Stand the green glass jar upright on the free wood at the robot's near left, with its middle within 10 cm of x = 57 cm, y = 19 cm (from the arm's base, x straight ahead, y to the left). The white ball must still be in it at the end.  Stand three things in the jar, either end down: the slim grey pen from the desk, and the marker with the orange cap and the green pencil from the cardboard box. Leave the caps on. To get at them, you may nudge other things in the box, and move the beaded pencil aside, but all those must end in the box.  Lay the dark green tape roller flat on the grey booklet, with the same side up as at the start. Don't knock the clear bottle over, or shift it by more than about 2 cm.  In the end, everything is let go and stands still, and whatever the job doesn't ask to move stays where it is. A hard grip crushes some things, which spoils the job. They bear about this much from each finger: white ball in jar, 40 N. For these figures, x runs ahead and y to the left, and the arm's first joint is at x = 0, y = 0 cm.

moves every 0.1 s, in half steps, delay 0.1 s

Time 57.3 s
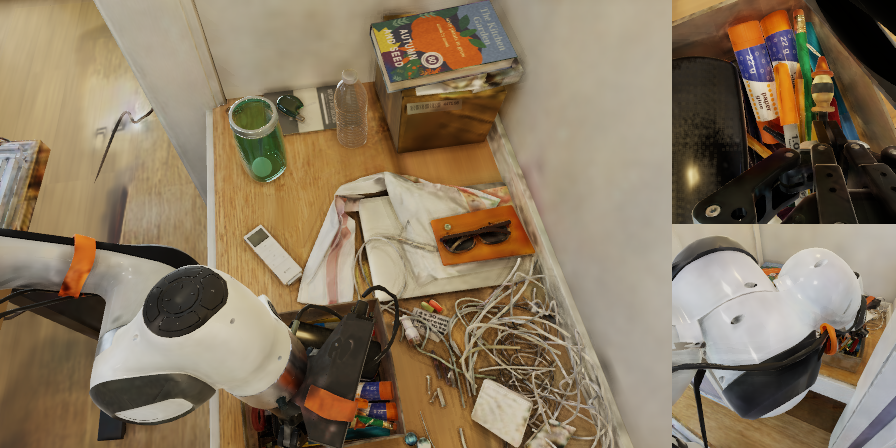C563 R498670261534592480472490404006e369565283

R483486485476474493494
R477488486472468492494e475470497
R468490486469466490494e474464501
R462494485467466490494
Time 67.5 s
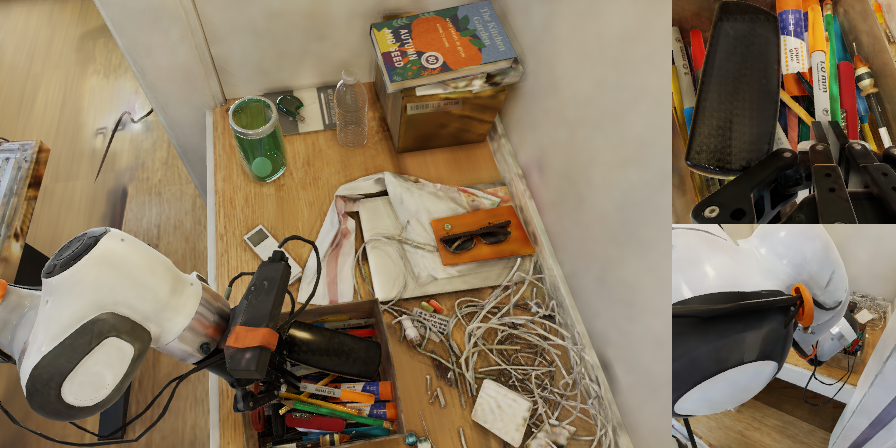C563 R488662272556579476485481403008e360549289

R464390553524514499492
R454398565539522500492
R447404587560534502492
R445394610580546504492
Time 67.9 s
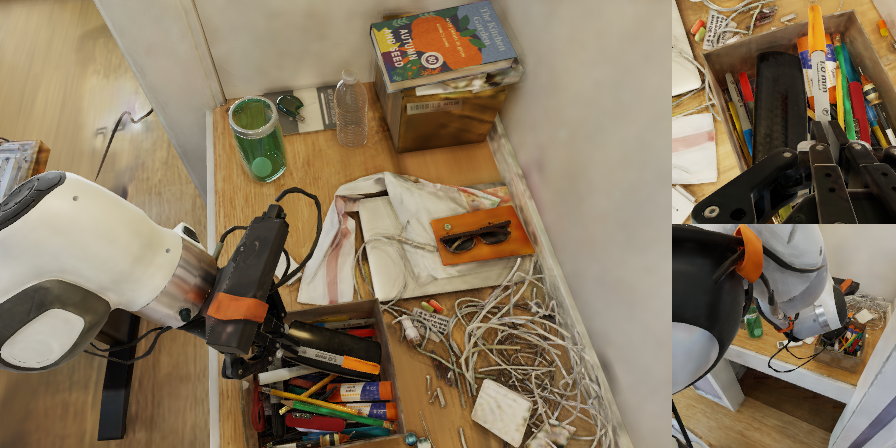C563 R486645283556582487474503403008e350540293

R443390626590552510492
R442390635593556515492
R444404643591556524492
R449418646588556529492
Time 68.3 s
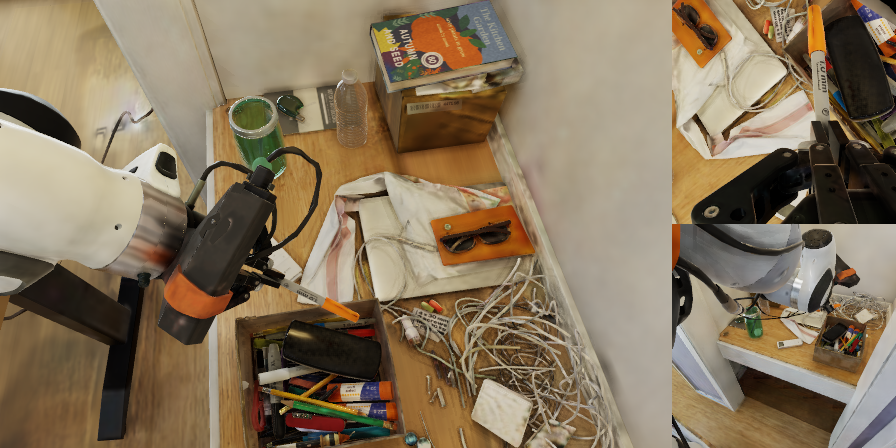C563 R480628304551585514449543426008e339535292

R452434653585556533492
R458444658583554536492
R460458662578550539492
R460468662574548542492
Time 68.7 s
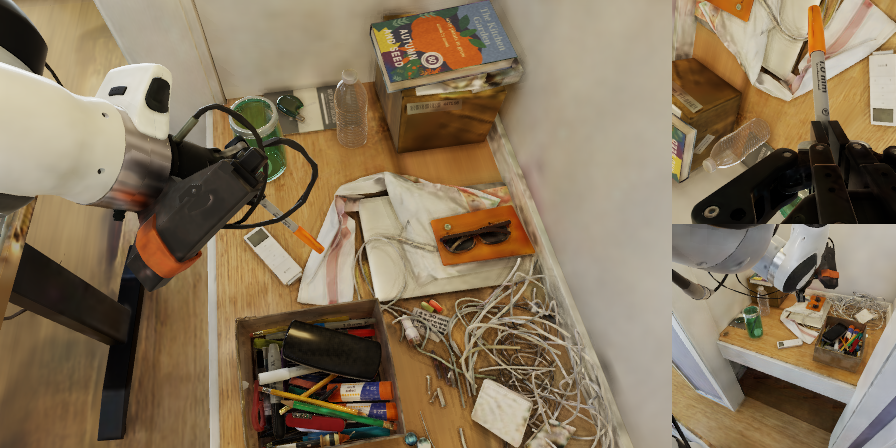C563 R474620329543583537424555465008e335534292

R461478664568544543492
R463484665565542546492
R466486669561538548492
R468486670560536551492
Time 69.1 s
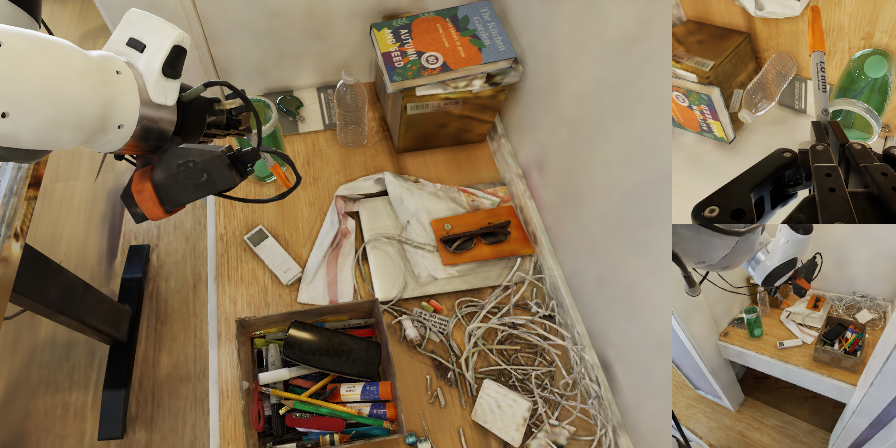C563 R467619355533576556409541499008e337535292

R471486665556534552492
R474486659554532552492e549518502
R487490621542528542492e544516503
R496492587529522533492
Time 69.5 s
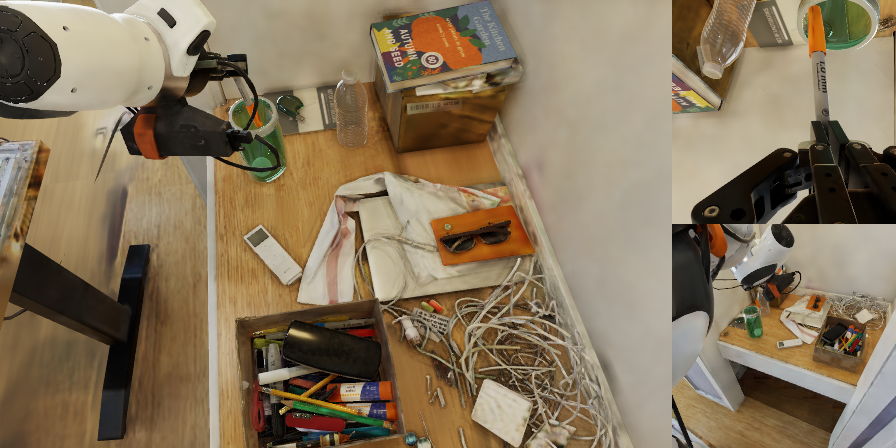C563 R461618381523566572403512520008e343537292

R507492542516516519492
R515490513510512508492
R520490496506510501492
R521490492504508499492
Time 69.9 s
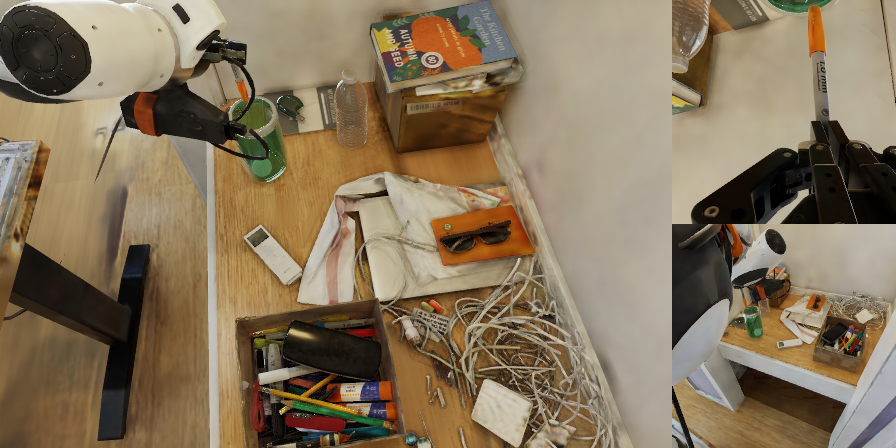C563 R459619387520563575403502524008e346538292

R519490492502506500492
R519490492502506498492
R517490494
R512492498
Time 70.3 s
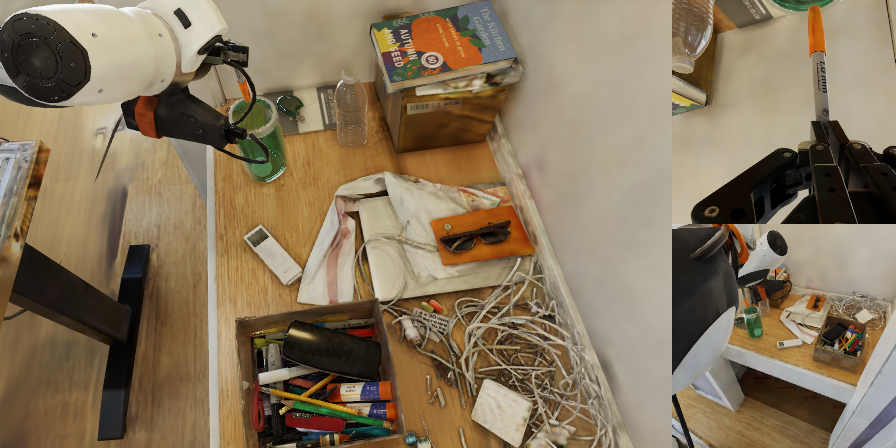C563 R461618386522562575404502526008e346539292

R506494499
R502496502
hold
hold
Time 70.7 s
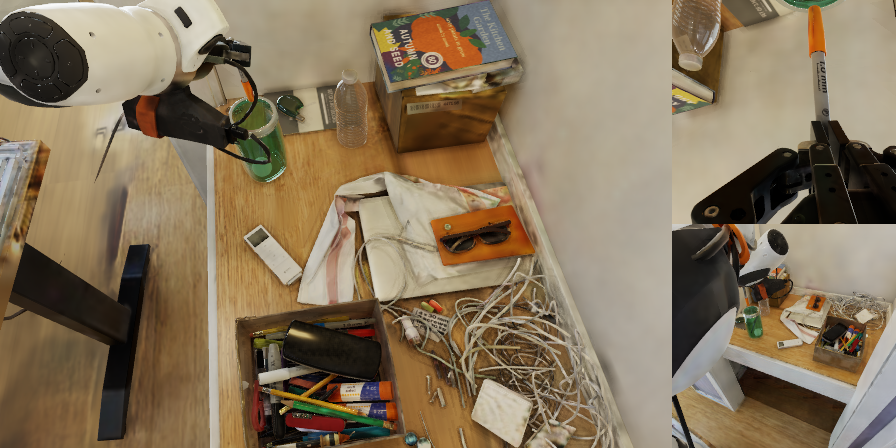C563 R462617386523562575404503527008e346539292

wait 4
R500514500
R502526500498500500492
R502554502
R503580505496500501492
R501576506
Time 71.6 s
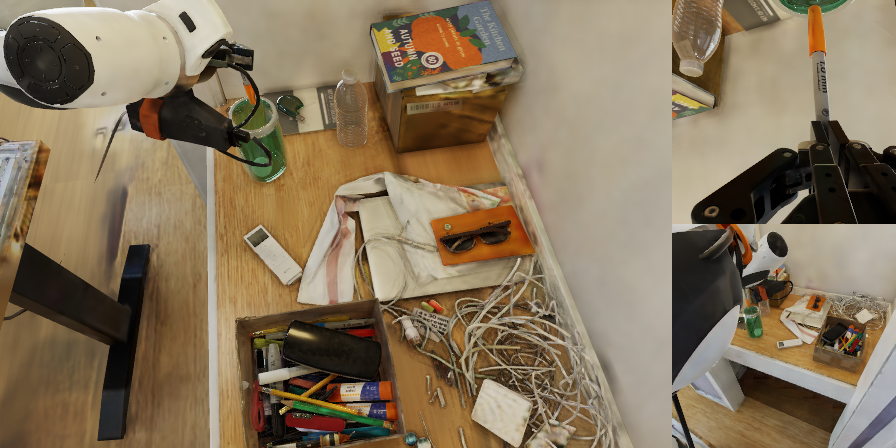C563 R463622386523563574404502529008e349540292

R498586509
R500592508
R499590506500494498492
R498590509500494498492
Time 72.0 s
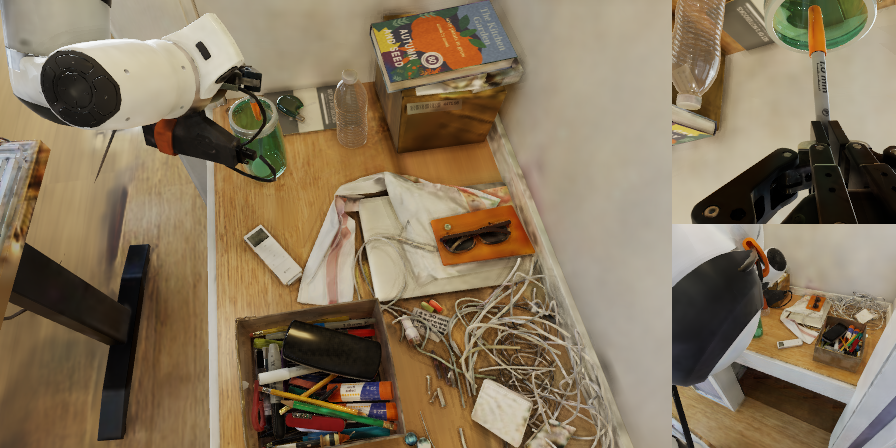C563 R463634387523564573404501530008e355543292

R498582509499494496492
R500574508499494496492
R499564506499494496492
R499548504499494496492
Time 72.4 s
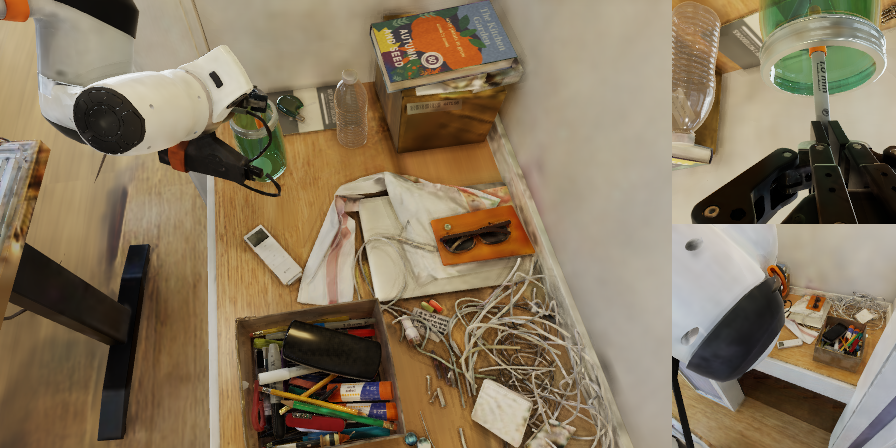C563 R463645388523564573404500529008e361548291

R501540504499494494492
R502532502499494494492
R502530502499494494492
R502528502499494494492
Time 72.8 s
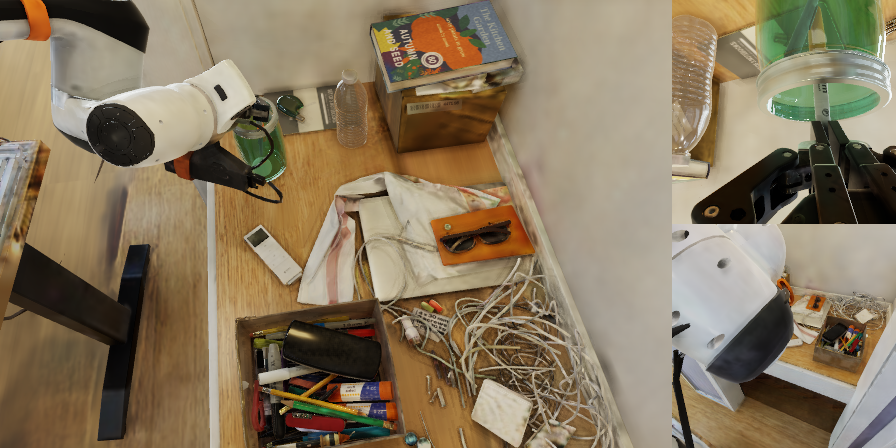C563 R463649389523564573404500529008e363552290

R502528502499494494492
R502528502499494496492
R500528502499494496492
R500522502499494496492
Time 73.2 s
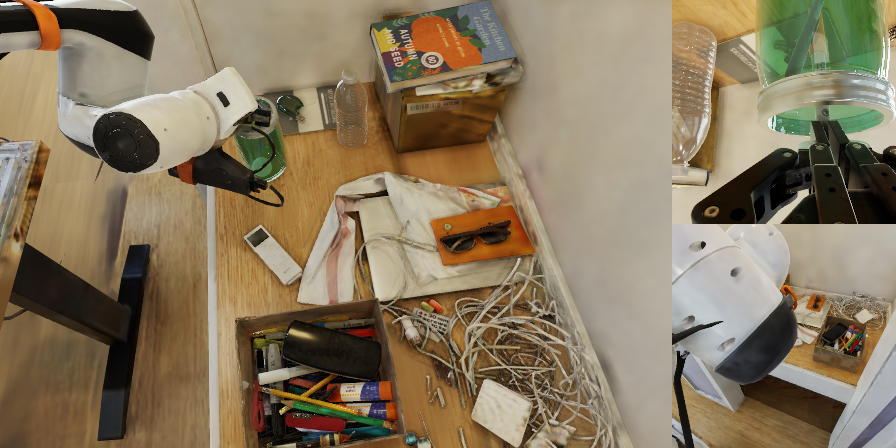C563 R463652389523564573404500529008e365553289

R500514502499494494492
R502510502499494494492
R502508500499496494492
R500508500499496494492
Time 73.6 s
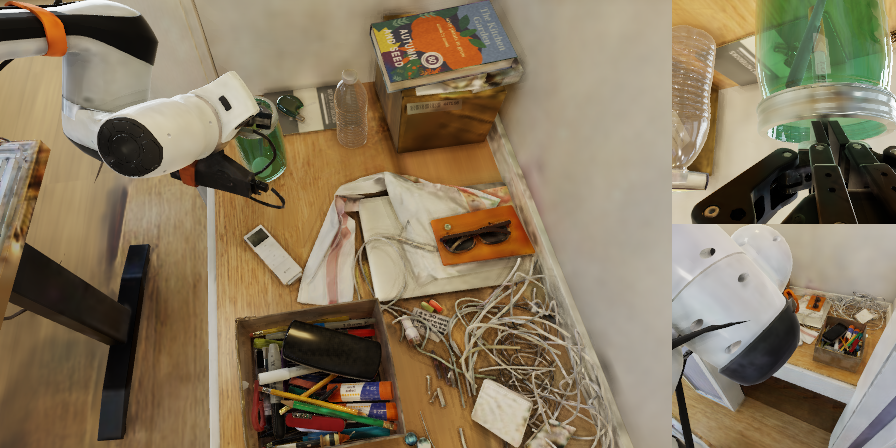C563 R464653389523564574404500529008e366555289

R498508500497494496492
R498508500497496496492
R498506500
hold
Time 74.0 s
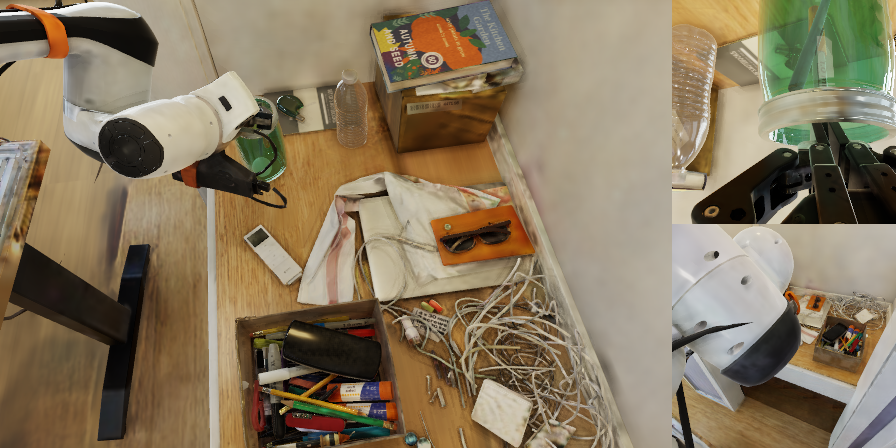C563 R464654389523564574404502527008e366555289

hold
hold
hold
R500500500500500500514
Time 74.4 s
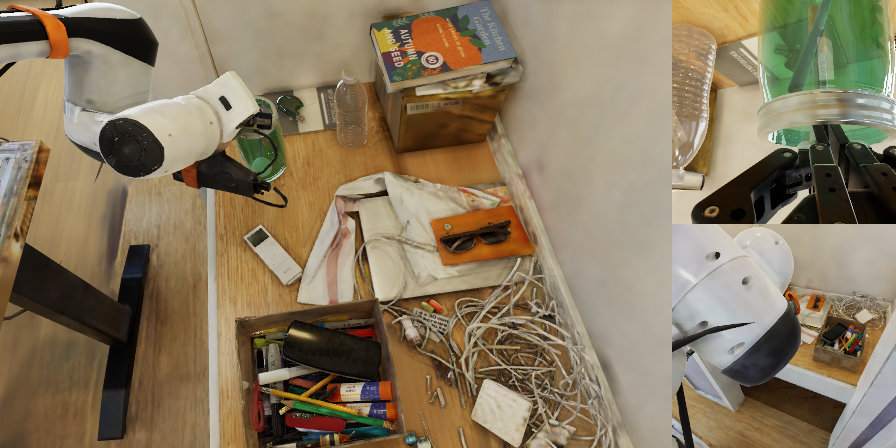C563 R464654389523564573404503527008e366555289

R500500500500500500514
R500500500500500500514
R500500500500500500505
hold
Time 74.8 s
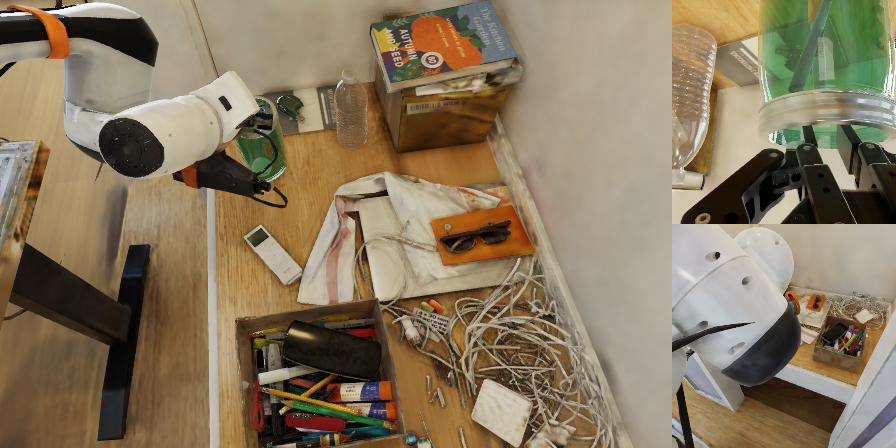C563 R464654389523564573404503527022e366555289

hold
hold
hold
hold
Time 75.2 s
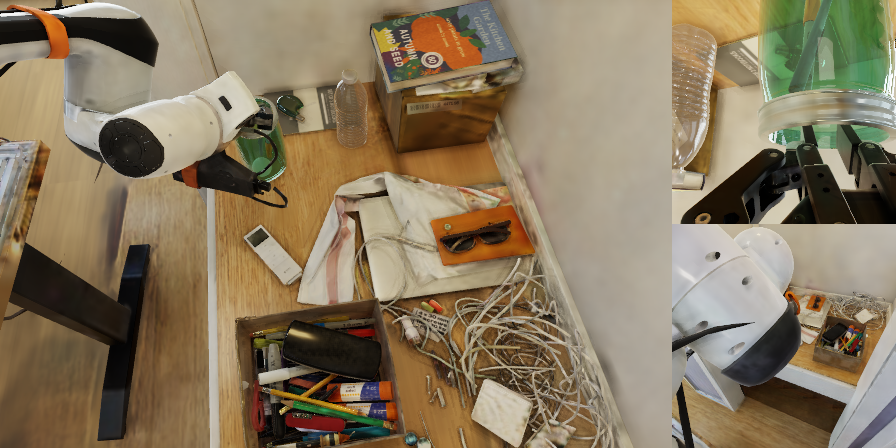C563 R464654389523564573404503527022e366555289

hold
hold
hold
hold
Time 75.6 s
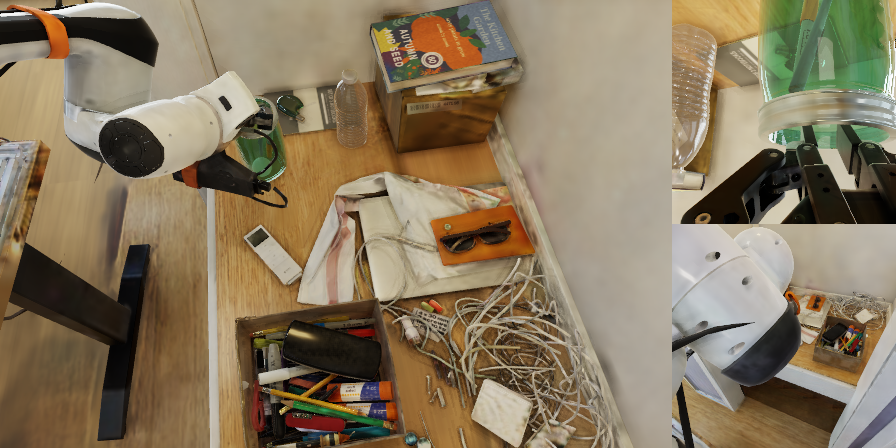C563 R464654389523564573404503527022e366555289

R500482498
R497466495
R497428476498504502500
R494394454497508507500
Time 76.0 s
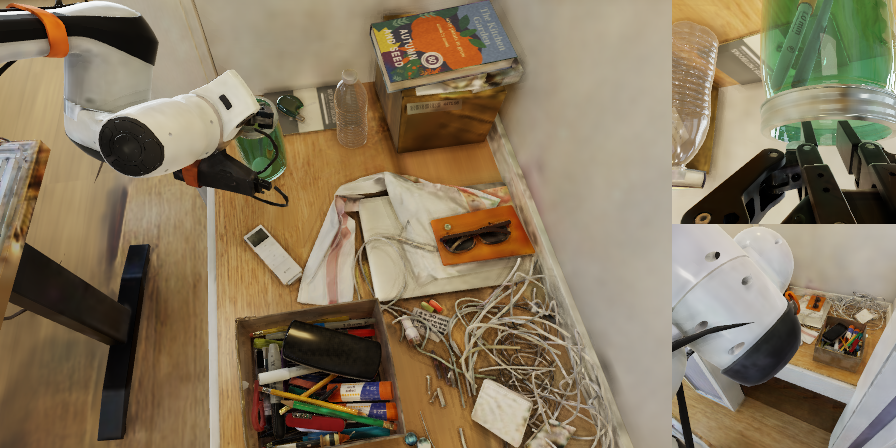C563 R465652389524563574404504527022e364553289

R496412403491524516500
R495448358483538526500
R491488330478550533500
R487510323479554535500
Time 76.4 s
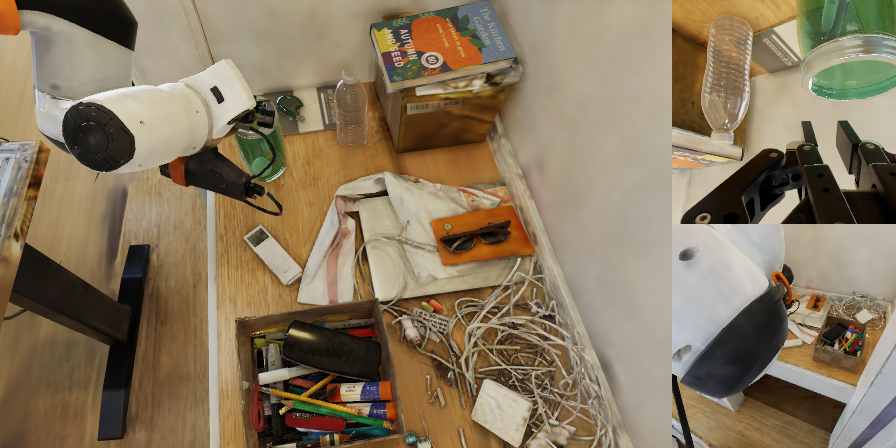C563 R469640373531567568409501542022e356546290

R486518325479558535500
R488522325480560533500
R490522326482562530500
R492522326483564528500
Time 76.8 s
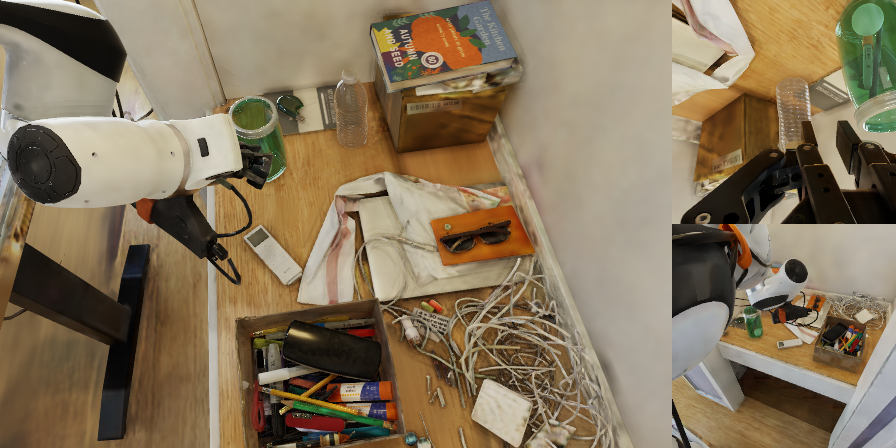C563 R472643347539576552425494566022e349538296

R494524327485566524500
R499526331486568521500
R504528336489568517500
R507528339490568512500
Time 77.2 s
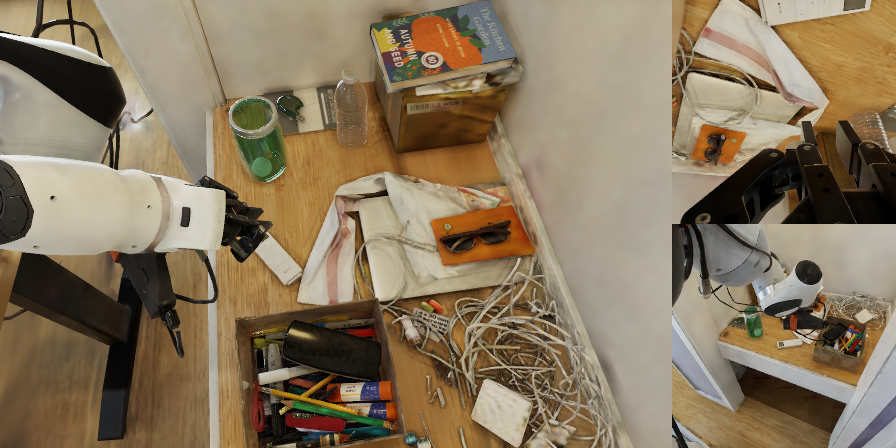C563 R473648320545583532450494586022e348534301

R511532340491568508500
R512536342493568506500
R514542344496566503500
R517548347498566498500
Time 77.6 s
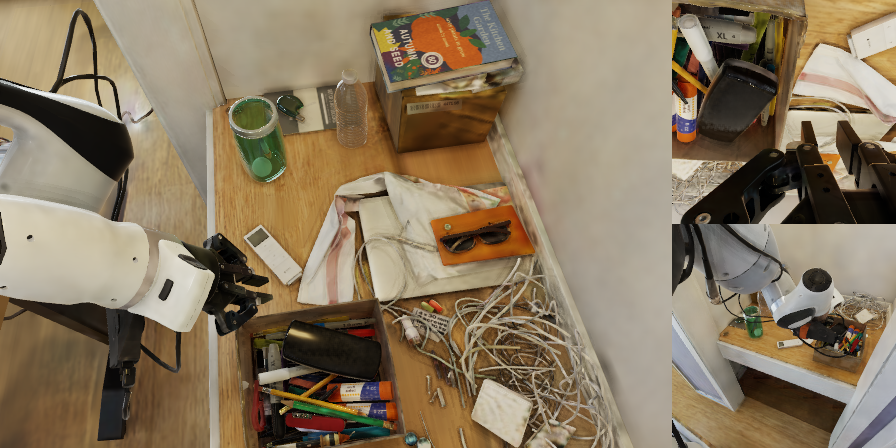C563 R475653294551586511481499598022e352536304

R520552353499564496500
R523558356501562494500
R519552388503550493500
R519544414503538495500
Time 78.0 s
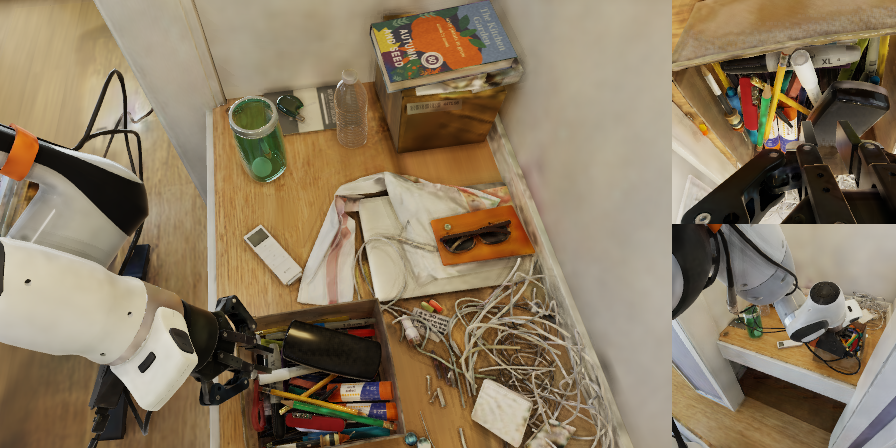C563 R477659272554584493511502599022e358539304

R513532452505524497500
R509520476506516499500
R504514491506510499500
R499510496506508501500
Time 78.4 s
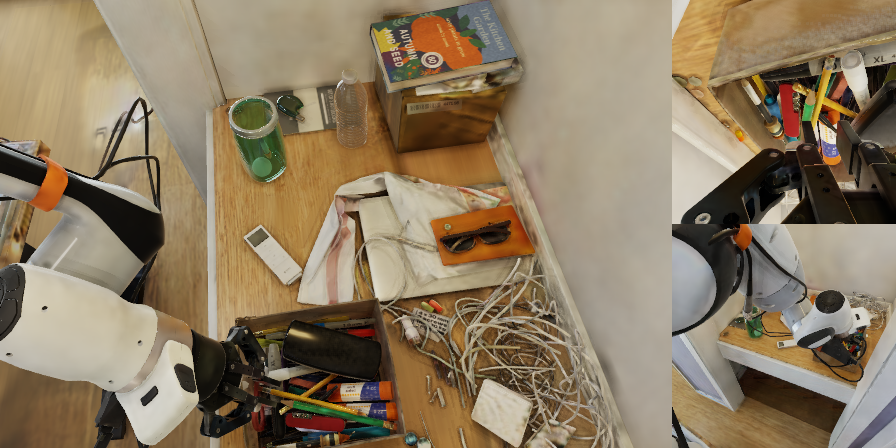C563 R479661266554583489518502598022e362542303

R497510496504508501500
R495512497504508501500
R496512499504506501500
R496510501
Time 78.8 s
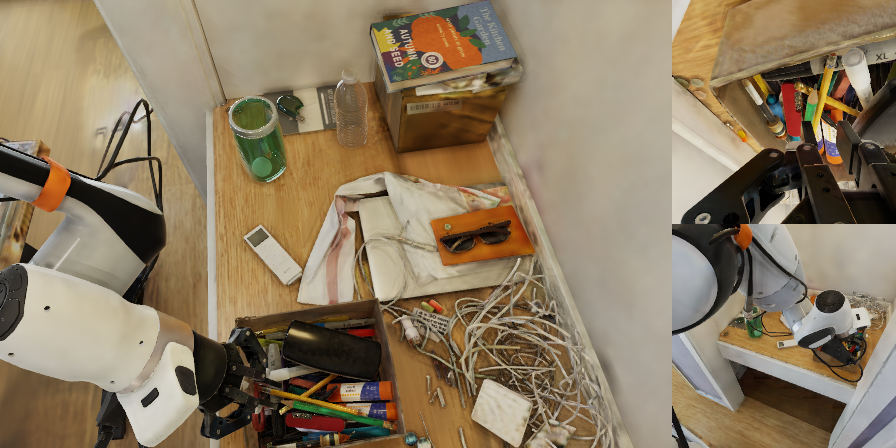C563 R479662266554583488520501598022e363543304

R498506498
hold
hold
hold
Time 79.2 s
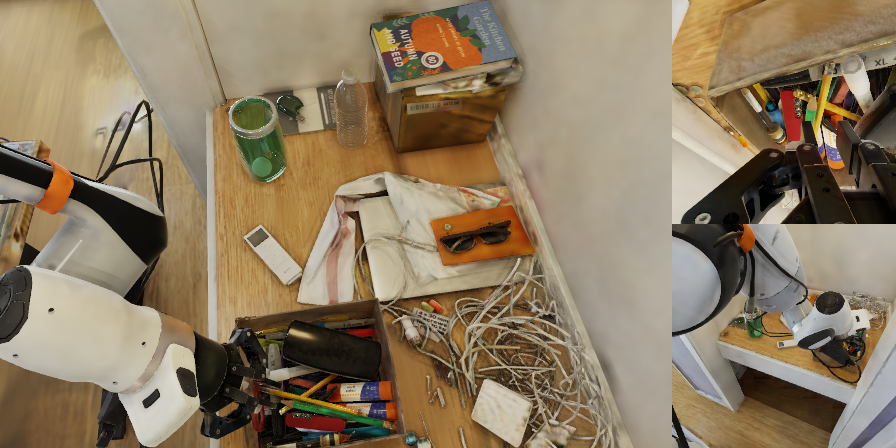C563 R479663266554584488521500598022e363543303

hold
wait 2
R508504498
R516510497
R537524492
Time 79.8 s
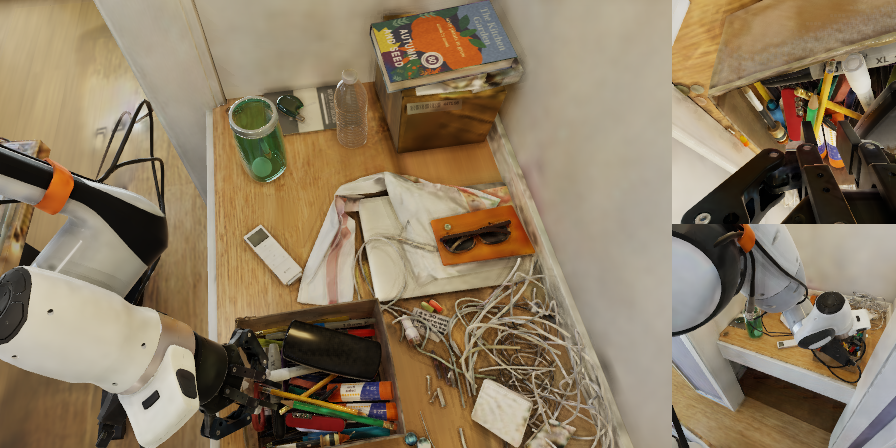C563 R479663266554583488522500598022e363544303

R553536489
R549534492
R549538492
R545536493
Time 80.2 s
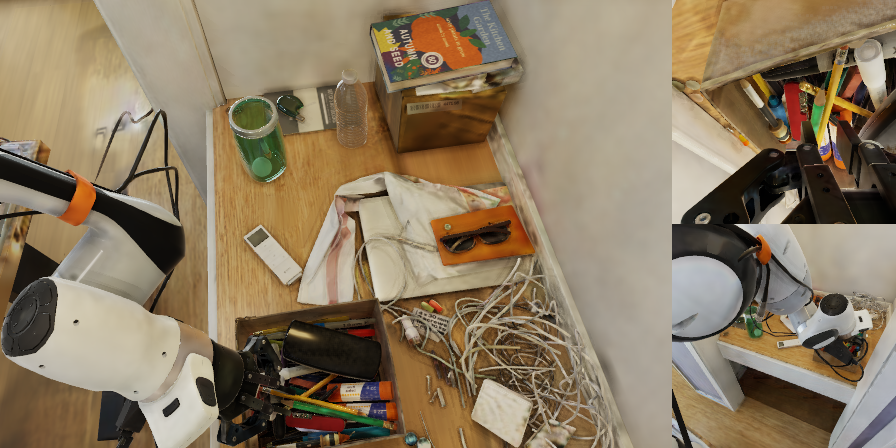C563 R485667264555583488522500598022e368548302

R541532491
R534526495
R525524495
R517522494
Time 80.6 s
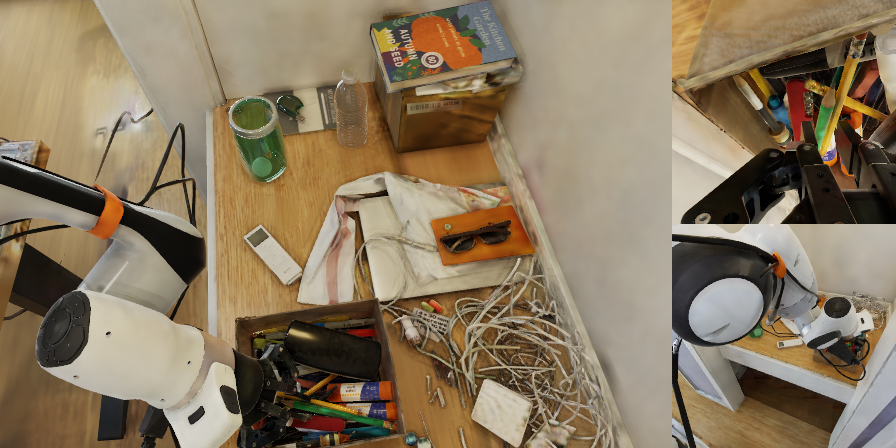C563 R490671262555583488522500598022e372553301

R513520493
R507516494
R505514493
R502514491
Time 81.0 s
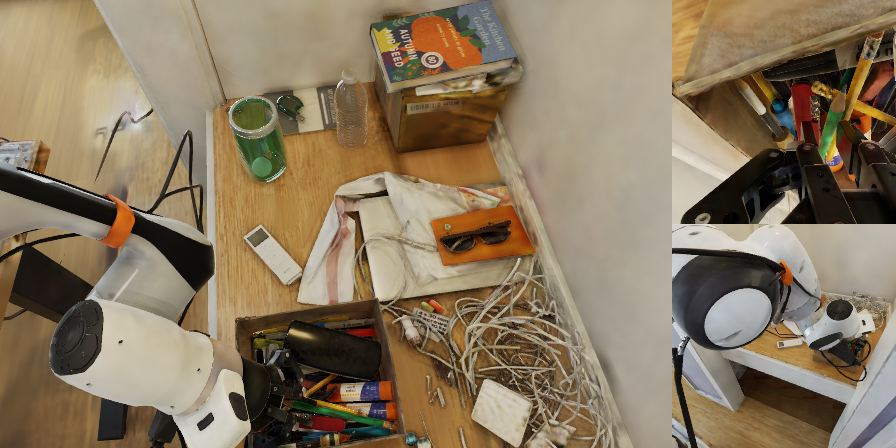C563 R491673261555583488523499597022e373555300

R499516488
R499516488
R498516488
R496514489
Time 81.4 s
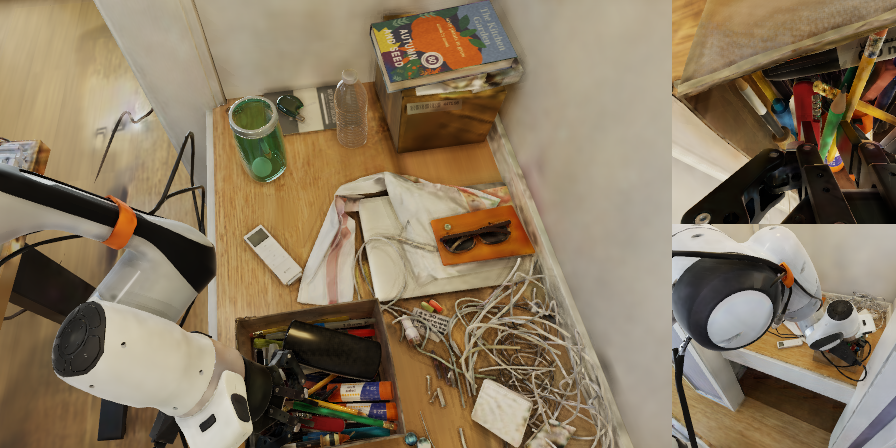C563 R492673261555583488523499597022e374556300

R496512491
R497512495
R497510496
R498506498
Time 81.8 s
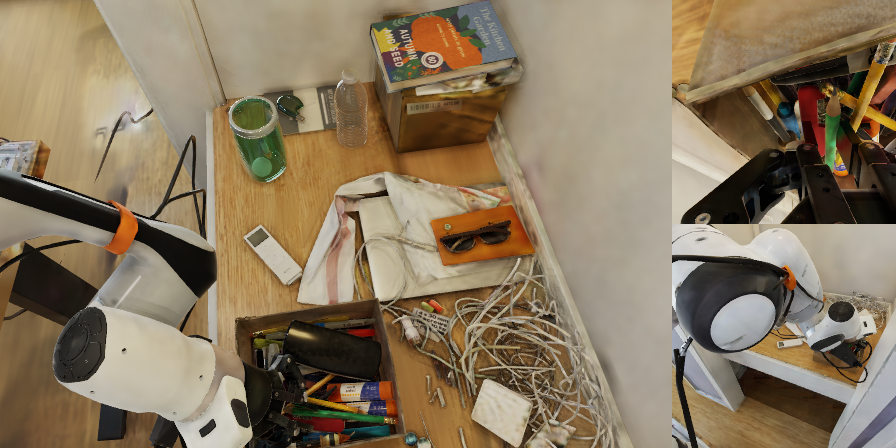C563 R492674260555583488523499597022e374556299

R498504498
R498504498
R498504498
R498504498
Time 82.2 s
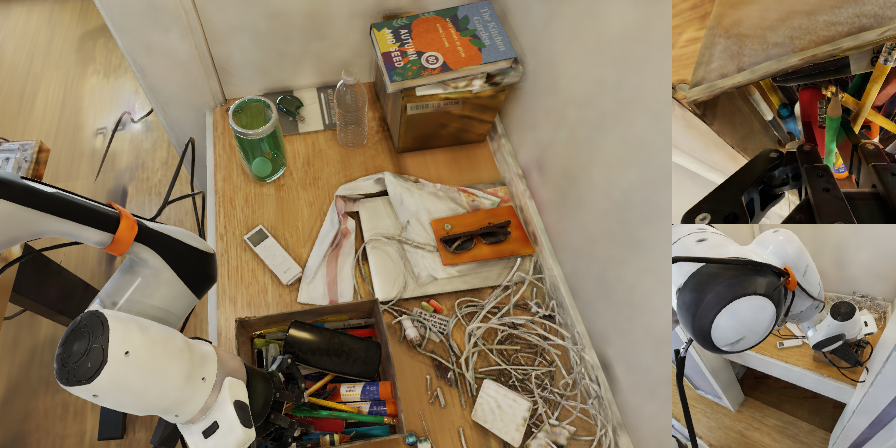C563 R492674260554583488521500598022e374556299

hold
hold
hold
hold
hold
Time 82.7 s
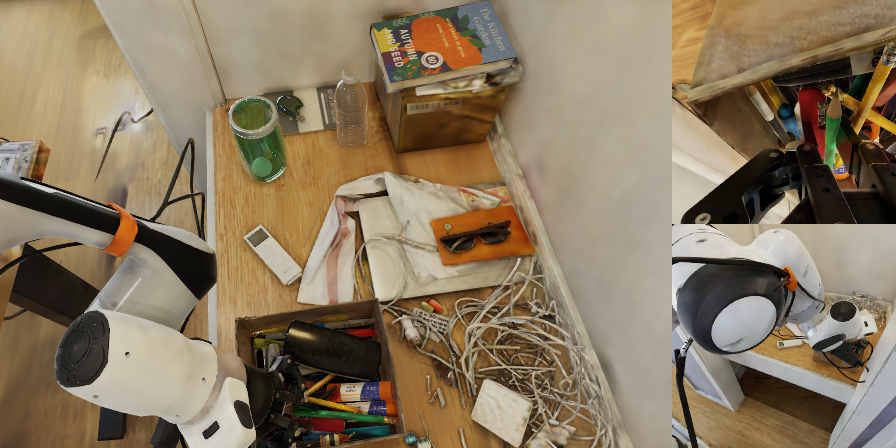C563 R492675260554583489521500598022e374556299

hold
hold
hold
hold
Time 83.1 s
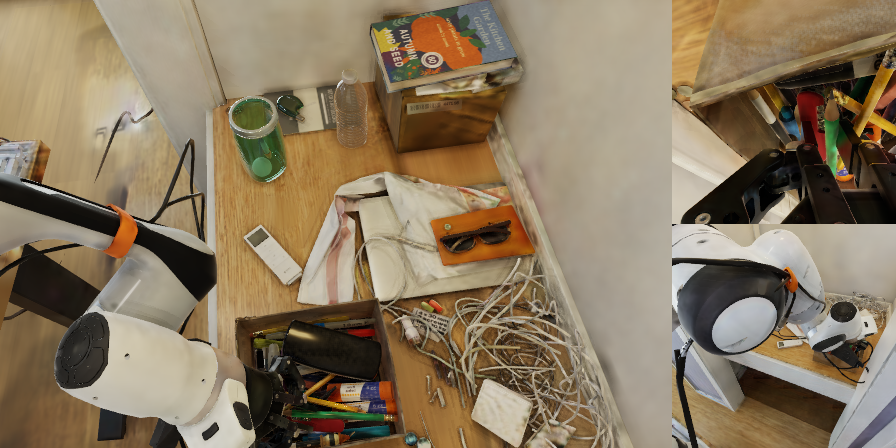C563 R491675259554584489521500598022e374557299

hold
hold
R501498506500500500478
R502498510500500500478
R502498510500502500480
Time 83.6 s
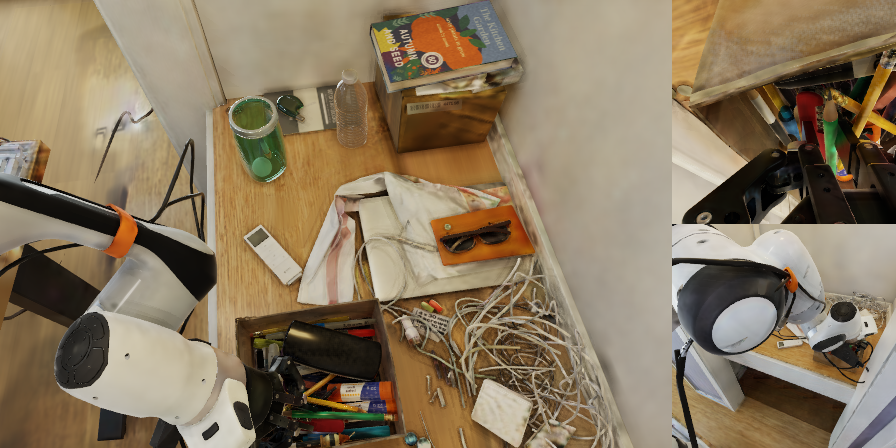C563 R492675261554583489520499598011e374557299

R498500500500502500490
R498500498500502500490
R498500498500502500490
R494494499
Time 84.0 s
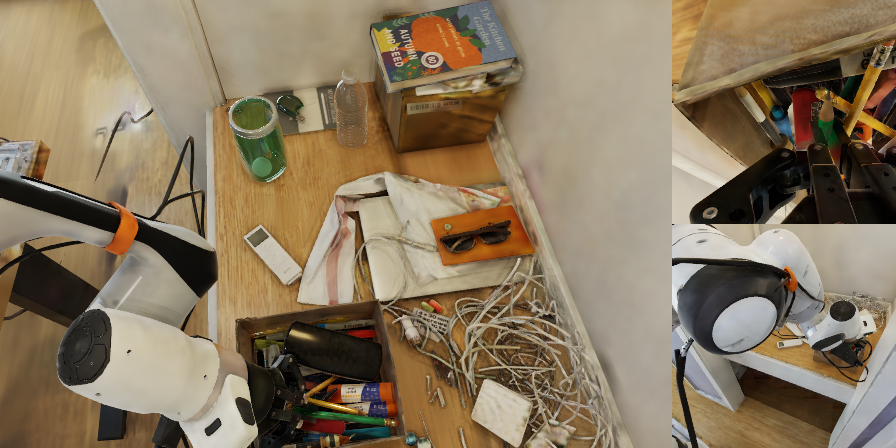C563 R492675261554583489520499598010e374556299

R490488500
R480464502
R469440507
R460398514
R453360518502504502491
R444336546517510505491
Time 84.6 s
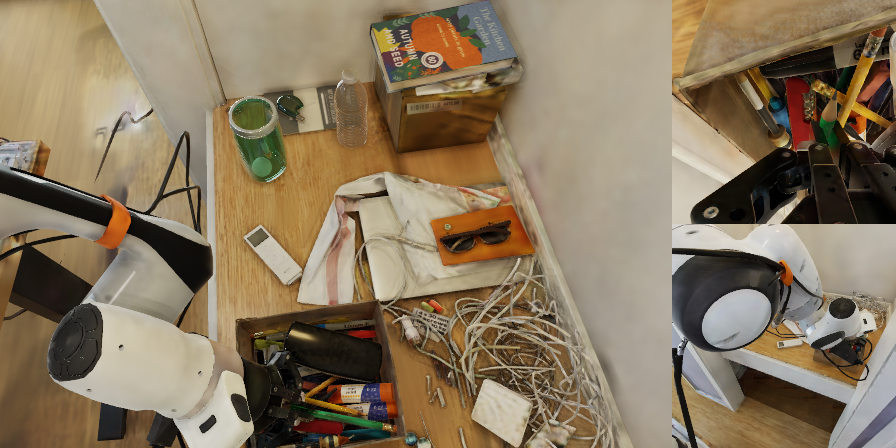C563 R491668261554583489520500598009e370551301

R439328580533518510491
R439334619550524516491
R440342643559530520491
R443352657563532526491
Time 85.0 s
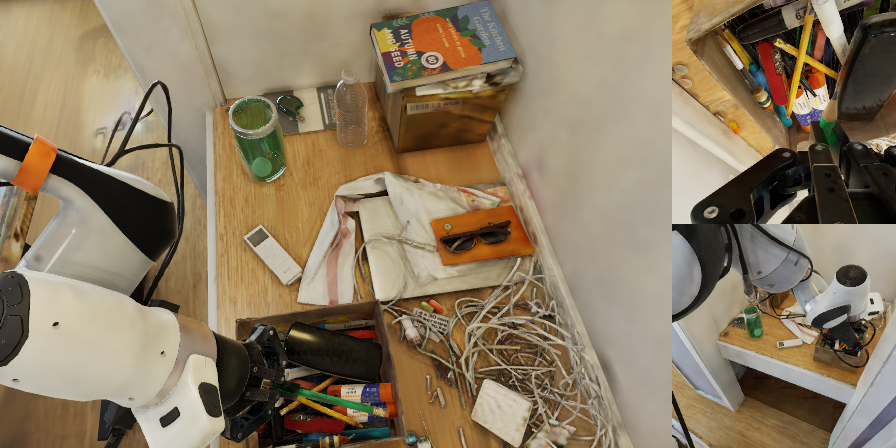C563 R485646271548588502528483594009e359539308

R446360663563534530491
R449372668562536532491
R456380669562536534491
R461396674559536537491
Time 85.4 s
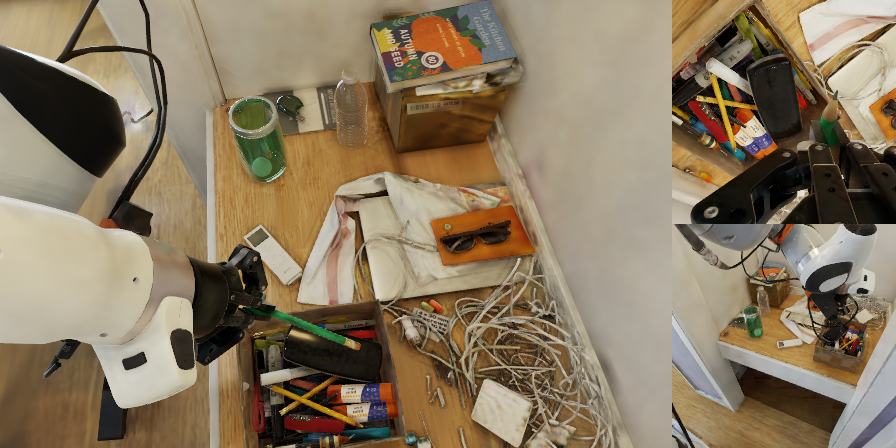C563 R478630291536591521544464582009e350531315

R464408679555536538491
R463426685551534538491
R463438692547532541491
R461454694544530542491
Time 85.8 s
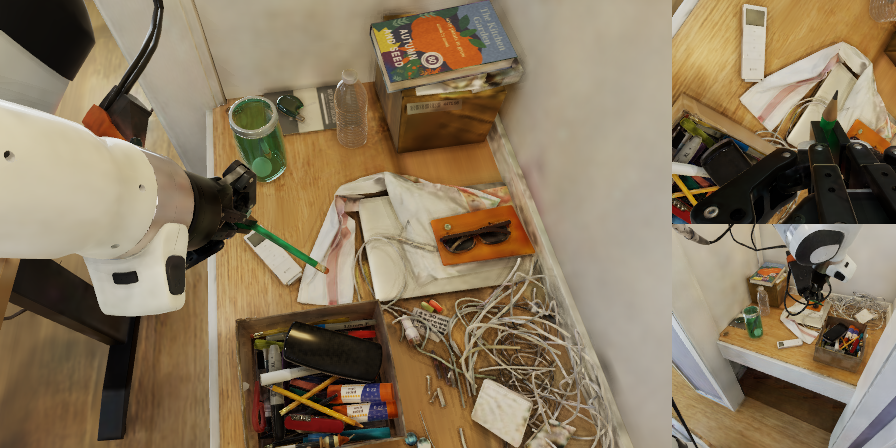C563 R472618319521588543566455560009e345529319

R461464692541528540491
R459472693537526541491
R456478691535526542491
R454484691534526544491
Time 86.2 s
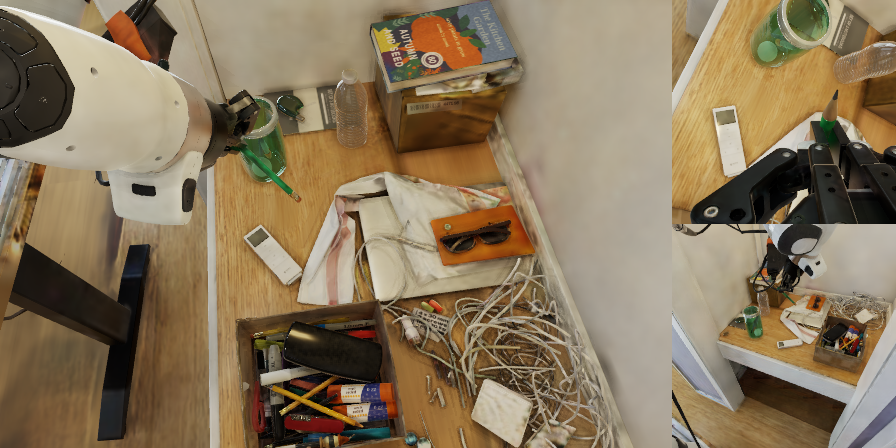C563 R466615346508581557580460544009e346528322

R452488692532524546491
R454490688531522549491e511502534
R456490681529520549491e515504534
R465490646523518540491
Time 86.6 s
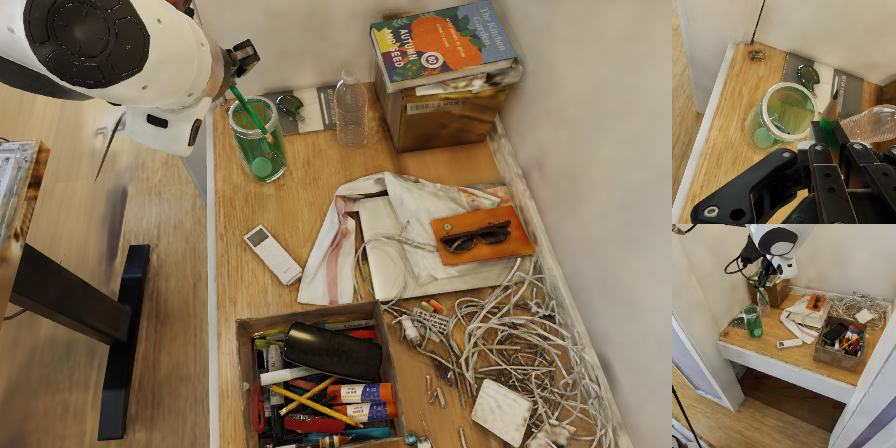C563 R460615373497573569591474532009e347529325

R475488614517514531491
R485486566510512520491
R493484534507508513491
R496482519506508509491
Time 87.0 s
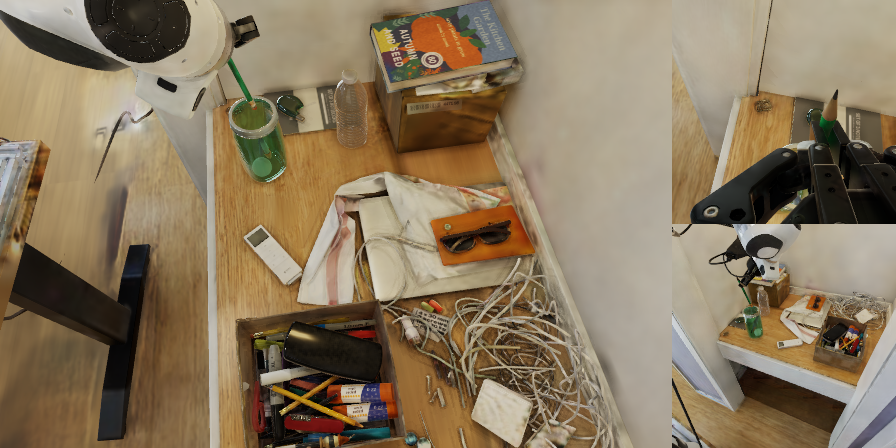C563 R457615385492569572594482528009e349529328

R497482515506506507491
R497482517506506507491
R498482519503506505491
R497484517503504504491
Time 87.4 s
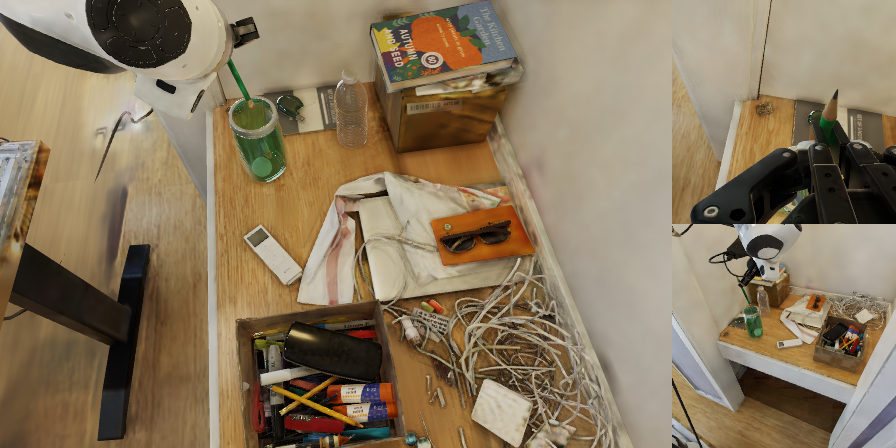C563 R457615385491567574595484525009e349529328

R499488513
R497490507
R498494500
R497496496
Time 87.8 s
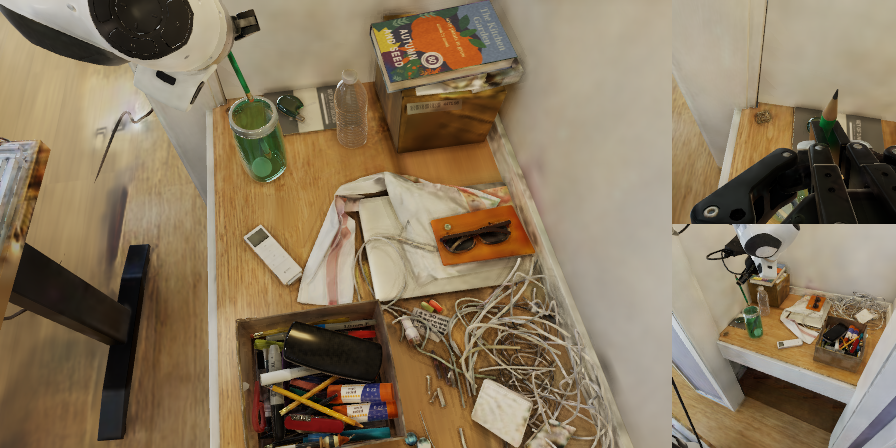C563 R457613387491567574596485524009e349529328

R497498496
hold
hold
R496502501
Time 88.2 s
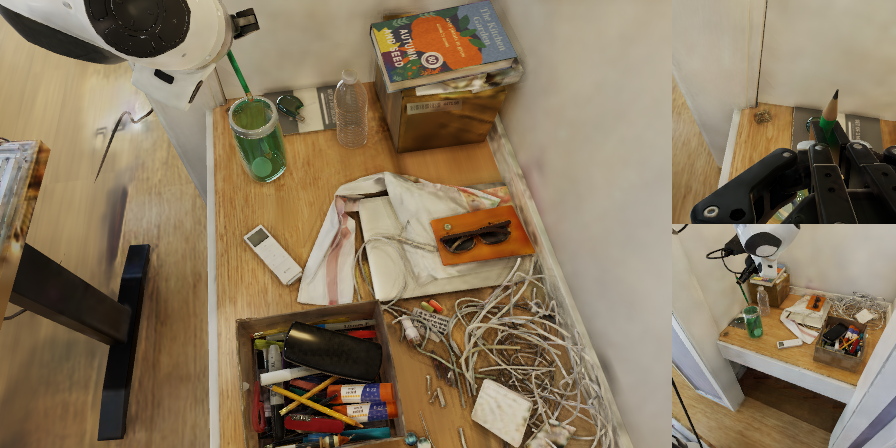C563 R457613387492567574596485524009e349529328

R496504501
R496504501
R498504500
R498502500
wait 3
R504506499501500504491
R508510500502500508491
R520524500503500522491
R535538499505500534491
R549564498506498540491
R558586496505498542491
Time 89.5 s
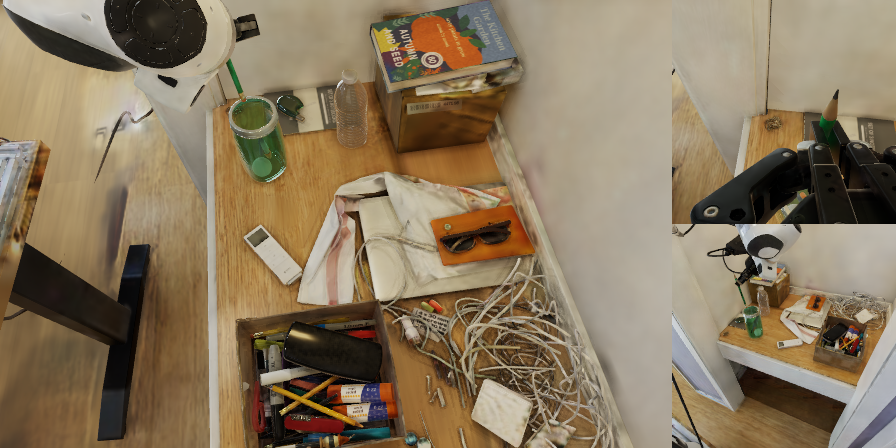C563 R456615388485563576597496523009e354532327

R552578495503496532491
R540586498502496520491
R529588500501496512491
R517588503497496507491
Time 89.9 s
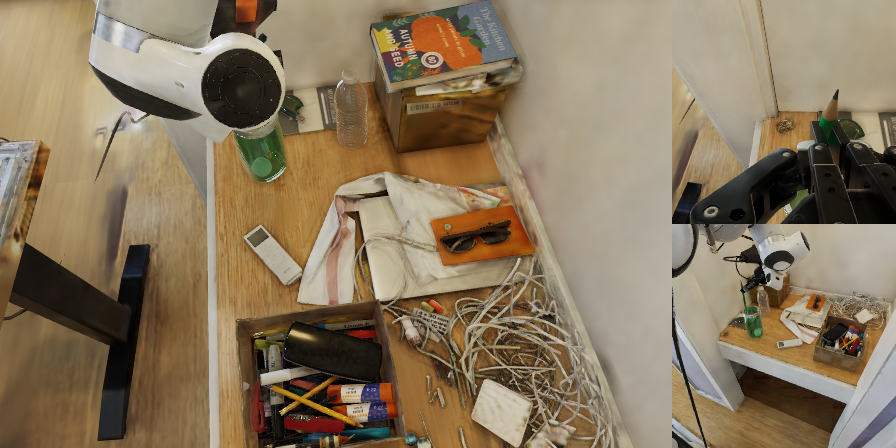C563 R460627388477558578597508523009e366540325

R511592504
R513592503
R515588501495498497491
R512580499495498495491
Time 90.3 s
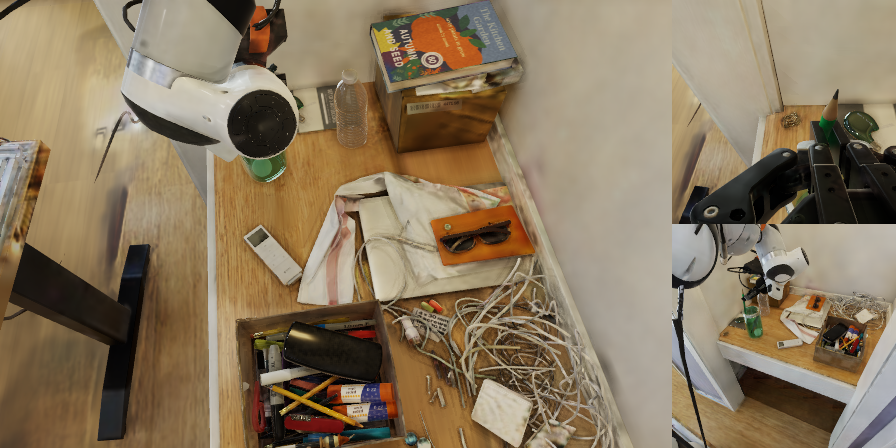C563 R460638389474557578596512524009e371544324

R511564496497498495491
R509556494497498495491
R509548494497498495491
R511546494497498495491
